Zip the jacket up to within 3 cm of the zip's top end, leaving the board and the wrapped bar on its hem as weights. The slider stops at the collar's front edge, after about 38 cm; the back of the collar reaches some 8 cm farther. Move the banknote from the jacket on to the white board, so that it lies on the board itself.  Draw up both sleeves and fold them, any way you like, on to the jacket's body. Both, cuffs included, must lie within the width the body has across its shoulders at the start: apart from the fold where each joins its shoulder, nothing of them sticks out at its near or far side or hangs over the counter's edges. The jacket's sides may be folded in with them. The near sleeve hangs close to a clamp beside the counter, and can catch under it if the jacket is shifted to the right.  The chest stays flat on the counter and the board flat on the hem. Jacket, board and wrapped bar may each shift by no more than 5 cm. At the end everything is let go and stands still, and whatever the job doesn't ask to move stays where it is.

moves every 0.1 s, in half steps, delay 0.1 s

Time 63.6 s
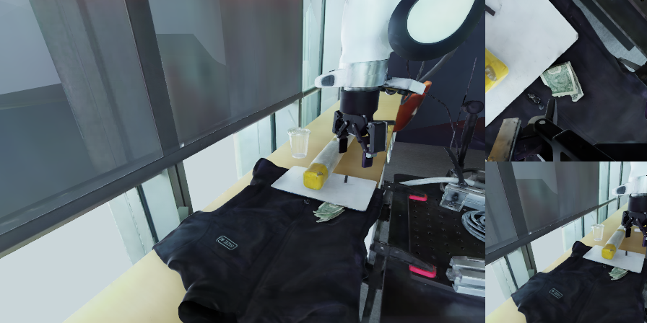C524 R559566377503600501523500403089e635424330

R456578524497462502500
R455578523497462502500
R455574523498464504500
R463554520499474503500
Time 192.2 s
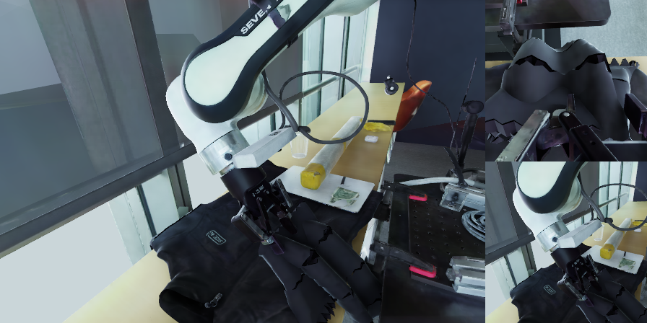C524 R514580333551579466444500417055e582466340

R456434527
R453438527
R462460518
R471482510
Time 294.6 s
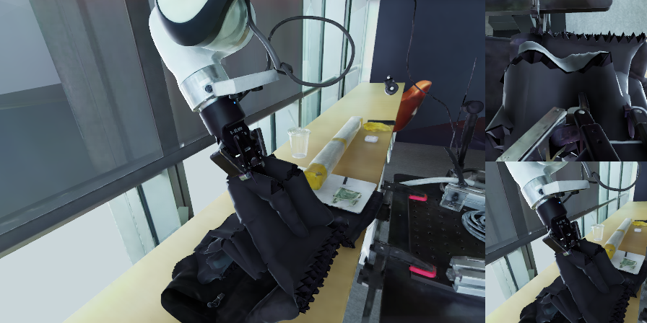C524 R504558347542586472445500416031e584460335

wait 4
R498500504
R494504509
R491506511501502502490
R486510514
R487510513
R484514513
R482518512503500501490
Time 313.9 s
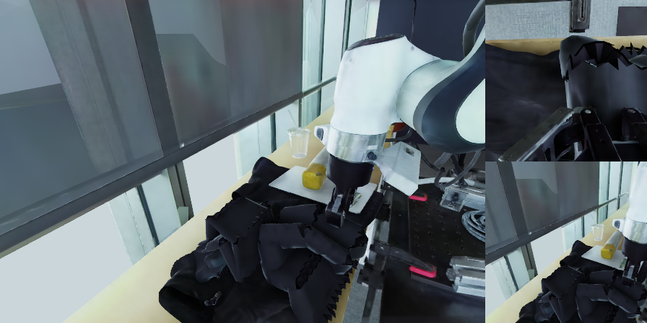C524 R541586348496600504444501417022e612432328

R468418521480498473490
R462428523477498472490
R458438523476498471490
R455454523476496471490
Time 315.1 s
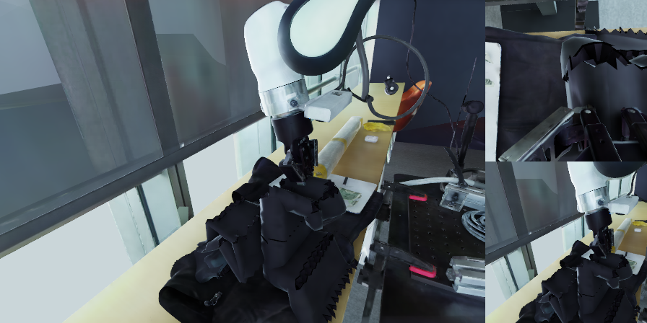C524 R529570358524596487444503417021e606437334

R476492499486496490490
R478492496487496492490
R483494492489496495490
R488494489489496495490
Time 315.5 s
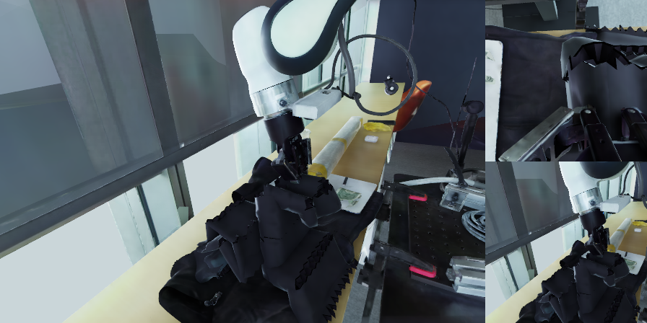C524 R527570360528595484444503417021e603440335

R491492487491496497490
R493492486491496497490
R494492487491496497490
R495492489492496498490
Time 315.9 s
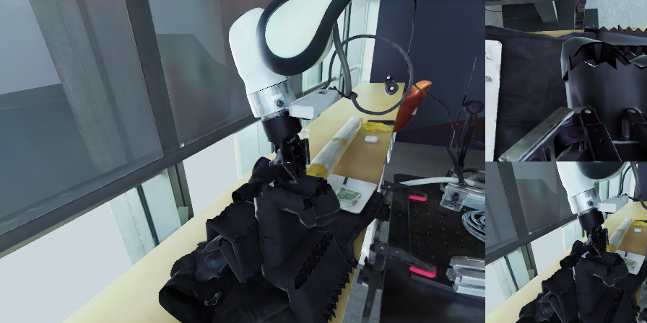C524 R527570360529594483444503417022e602440336

R494496492493496500490
R495498496
hold
hold
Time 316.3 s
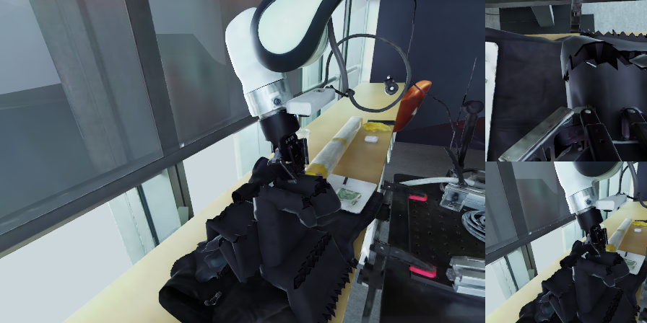C524 R526569358530594481445500417022e601441336

hold
hold
hold
hold
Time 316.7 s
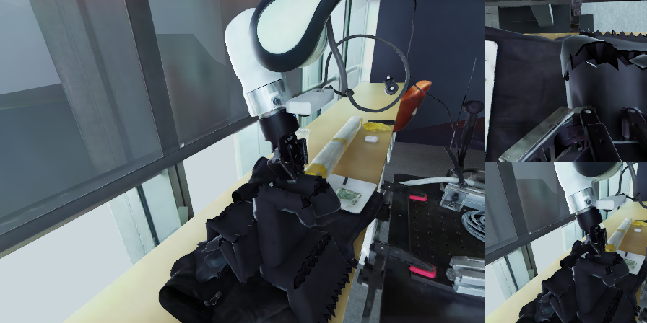C524 R526569359530593480445500416021e601441336

R499506503507502507490
R494510506513502516490
R491514508518502524490
R497514507520502527490
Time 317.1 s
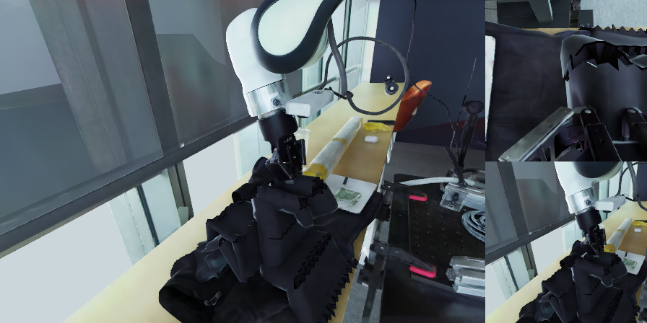C524 R524570360526595482445499416021e601441336

R505510504522500529490
R508504502523500528490
R509500503522502526490
R511502502524502525490
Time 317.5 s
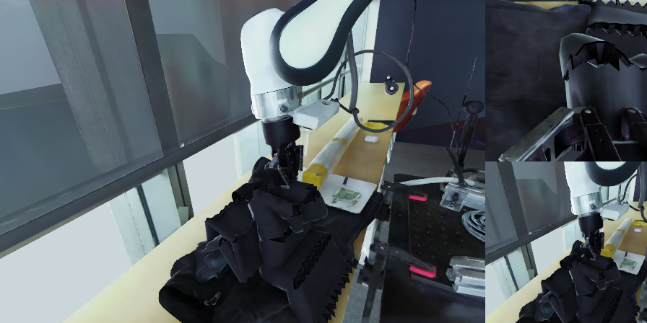C524 R521573361512599490446498416021e604439334

R509504503524504525490
R509506503522504526490
R513504501518504519490
R514502500512504511490
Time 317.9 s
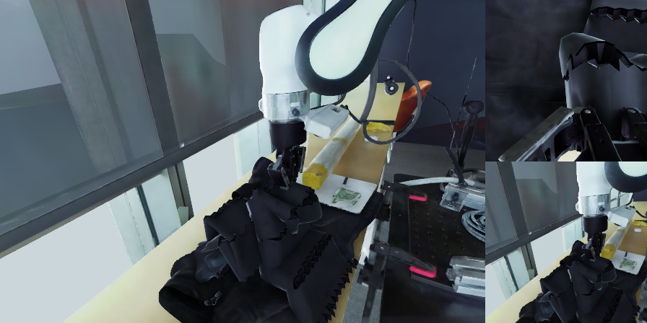C524 R520574362502600497446498416022e607436333

R516502499509504506490
R513502498508504504490
R513502498507504503490
R513502498507504503490
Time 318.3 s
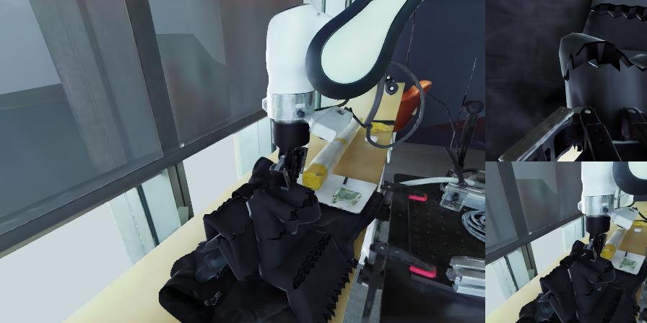C524 R520574362499600499447498415022e608435332

R515500497506504501490
R513500498
R512502499
R507502500
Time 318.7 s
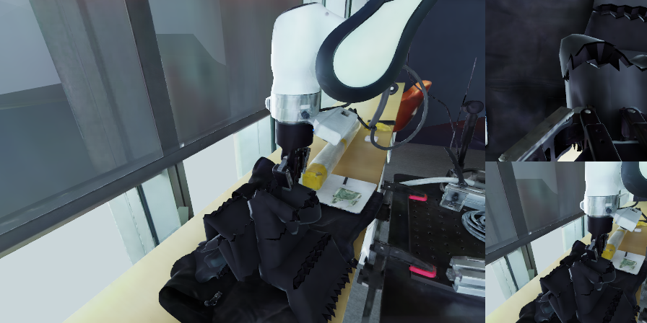C524 R521574362498600502446500416022e609435331

R504502499
hold
hold
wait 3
R499502498500500500527
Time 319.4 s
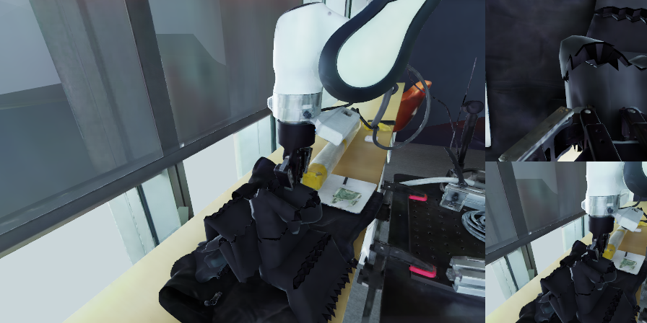C524 R522574362498600502445500416022e609434331

R499502498500500500527
R499502498500500500527
R494498499500498500519
R488494503499498503509
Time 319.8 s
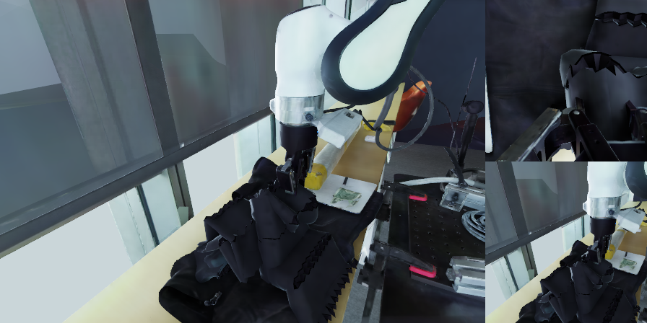C524 R523575361499600502444501417044e609434331

R488494503
R488494503
R489494505
R491494504
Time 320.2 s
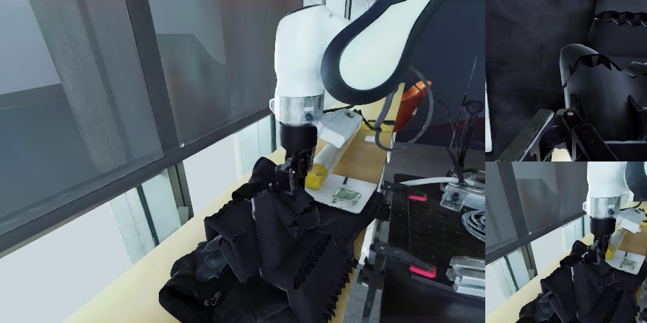C524 R523575361498600502444501417049e609434331

R492496503
R497500502
hold
R502478499
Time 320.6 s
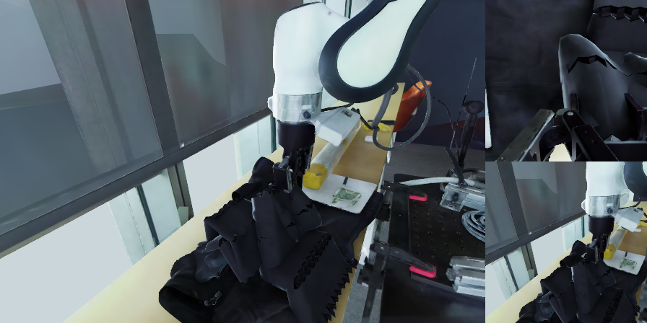C524 R521574362498600502444500417049e610434331

R502454499
R503430498
R511414495
R512408492
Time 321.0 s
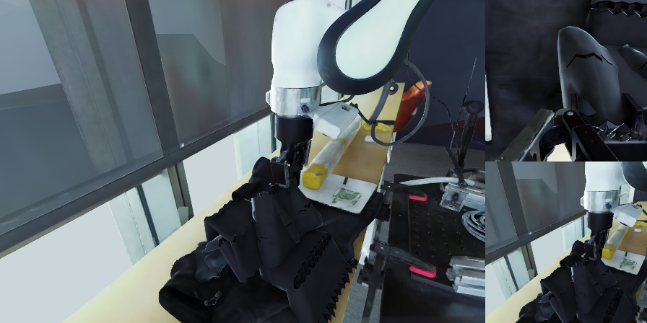C524 R520569362496600502445500417049e612433331

R511412491
R486428478501500497500
R462444465503500501500
R460462464
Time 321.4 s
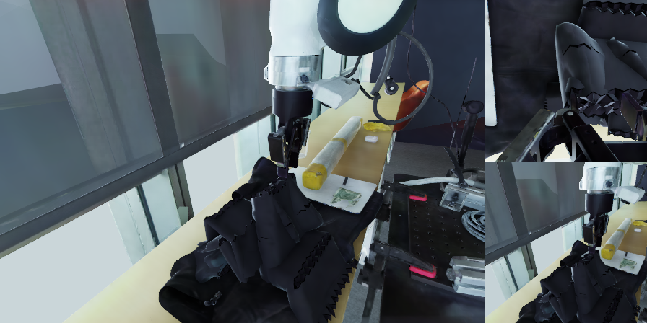C524 R518558361495600501445498416049e617430329

R446478459504502499500
R437486460506504498500
R429492461507504500500
R420498459507504500500
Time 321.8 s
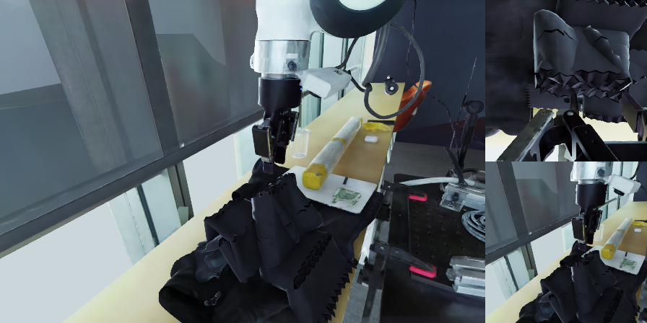C524 R510553355492600502447497415049e616430328

R415500458507504500500
R415500463507506500500
R412500462507506500500
R411498463508506502500
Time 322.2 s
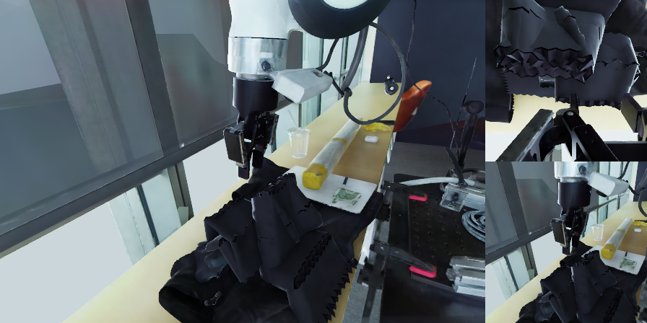C524 R496552348488599504447497415049e609434326

R414498464508506502500
R411506463508506502500
R409514464508506502500
R414518471510506501500
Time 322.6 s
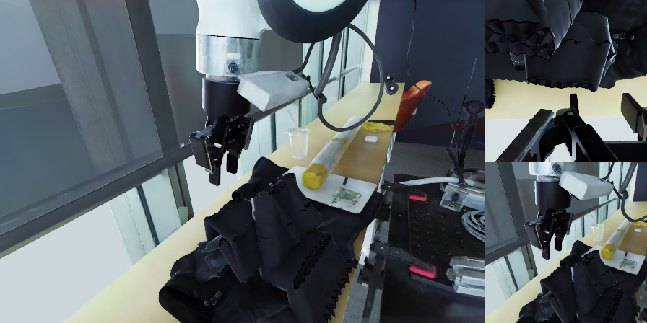C524 R485551343485599506447497415049e603438325

R412530477510506501500
R409538479508506502500
R415540484508506502500
R412546484509506503500
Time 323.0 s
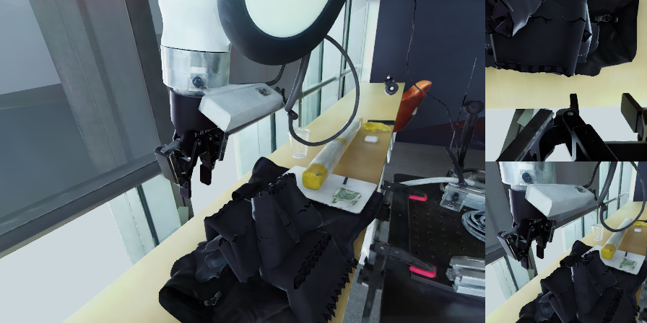C524 R472554338482598508447497415049e594446324

R413546485509506503500
R416544486511506505500
R434534491509506503500
R441530494509506503500
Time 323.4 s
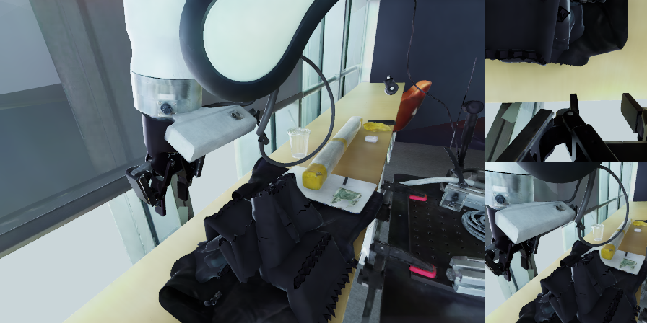C524 R462559335479597510447498415049e587453323

R447524497509506503500
R453520498508506502500
R458518499508506502500
R466518499508506502500
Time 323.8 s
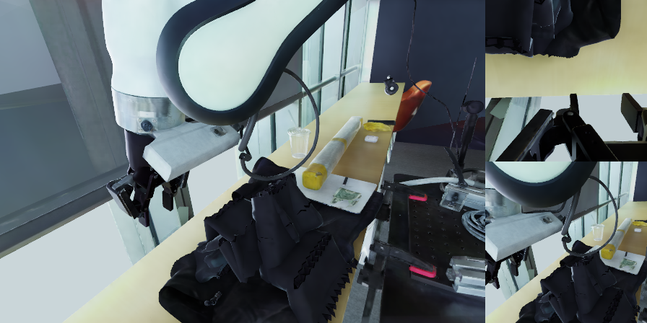C524 R455563334477597511447497415049e582460322

R473516499509506499500
R476514499509506499500
R478512500509506499500
R478512500509506499500
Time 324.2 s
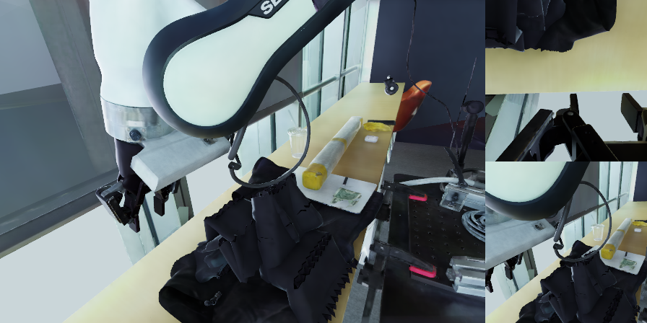C524 R451564333476596512447497415049e580463322

R484512501509506499500
R489510502508506497500
R495508503508506497500
R498504504508506497500
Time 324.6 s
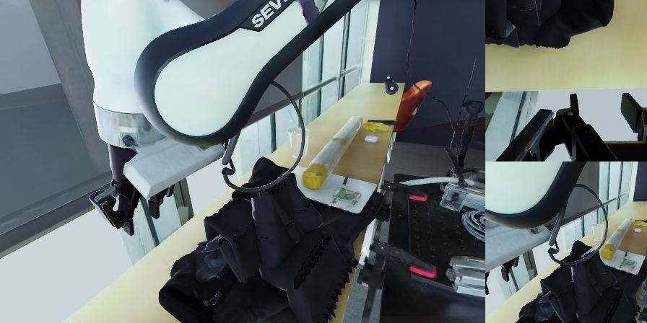C524 R449565333475596512447497415049e579466321

R499504503508506497500
R501504502508506497500
R500504500506504498500
hold
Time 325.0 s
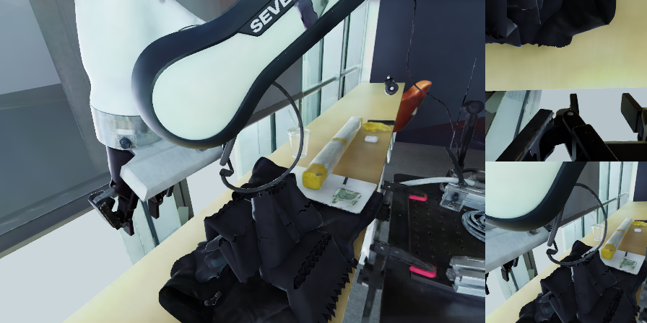C524 R449566333476596515446499416049e578467321

hold
hold
hold
hold
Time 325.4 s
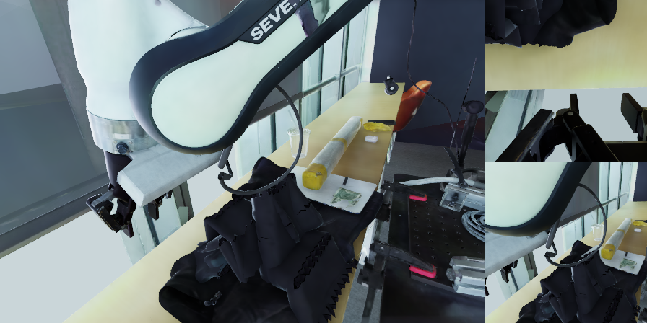C524 R449566333476596517445501417049e578468320

hold
hold
R501510504494514502495
R499522510489530505495
R498534516487544509493
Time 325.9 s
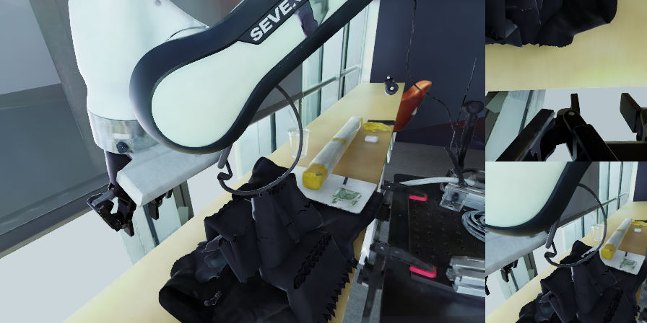C524 R449567334477596517441500420044e578468320

R495542518483550511500
R491544516482552512492
R487544513481552515495
R484542513481552515492
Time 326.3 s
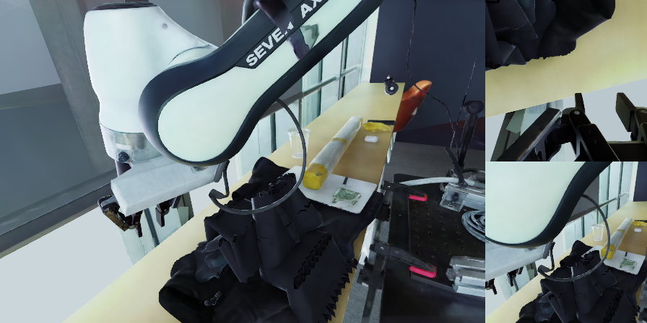C524 R450572337478596517424494435037e577470320

R484540513481554515500
R484540513483554514492
R484540513484554516500
R484540513484554516492
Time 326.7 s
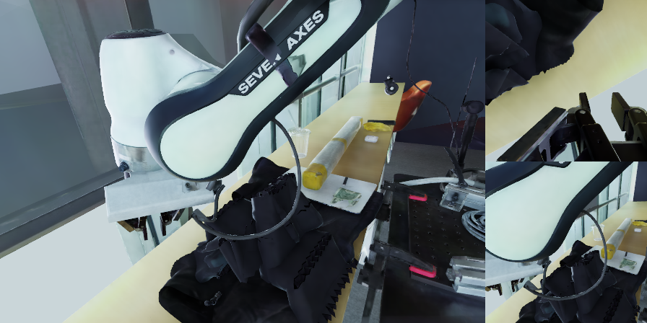C524 R449578340477596516410486458028e575474320

R484542513482554517500
R486542514482554517492
R484540516482554517500
R485540517484554516493
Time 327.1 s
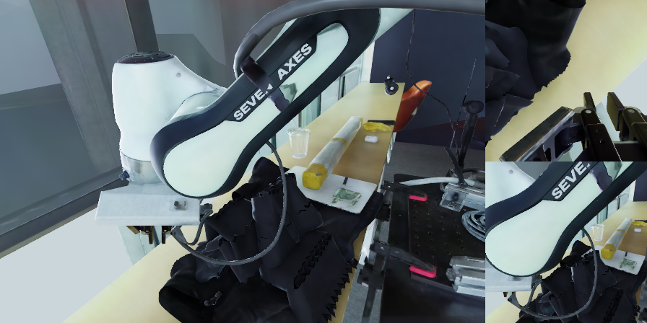C524 R449584343476596515404478485019e574478320

R485540517484554516500
R484540516484554516492
R484540516482556517495
R484538516484552516492
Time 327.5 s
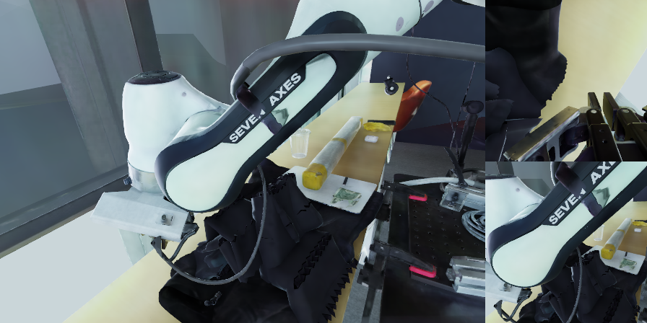C524 R448590346475596516404473512010e573482320

R484534516486546514500
R486528514487540513500
R485518510491528511500
R487516509492524510496
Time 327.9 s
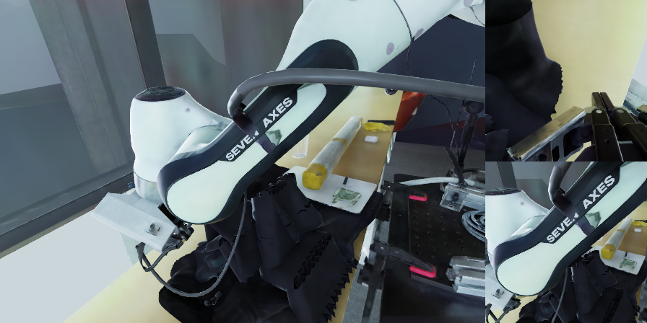C524 R448595348475595516411471534004e571486320

R487514509492524510500
R488516508491524511500
R489518509491526511500
R489516509492522510500
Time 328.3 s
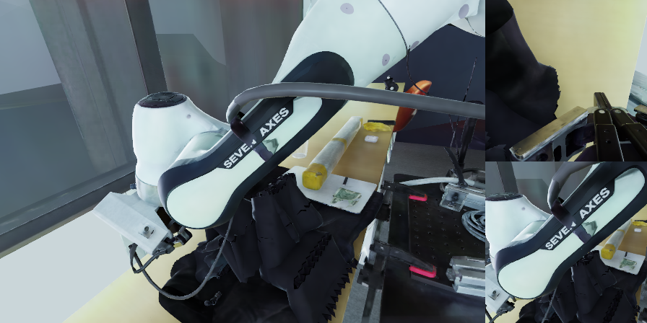C524 R447597349474595516416470545000e571489320

R490512507493516507500
R489506505494510506500
R491502504496506505500
R492502503496506505500
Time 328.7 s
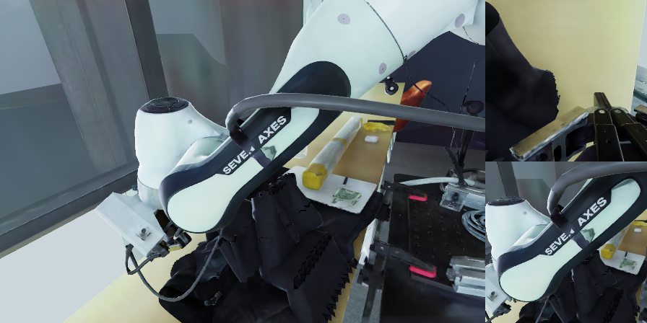C524 R447598349474595516419469550000e571490320

R493502504496504505500
R495502503496504505500
R495502503
R497500502
